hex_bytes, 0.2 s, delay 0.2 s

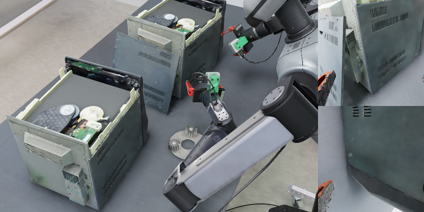R 289 848 1292, -62 67 41, -54 -74 39, 93. L 146 836 1023, -23 8 97, 96 14 22, 93. Camera 1015, 0 68 73, 100 0 0

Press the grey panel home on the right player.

8018017EC800800800000800800800800800800002
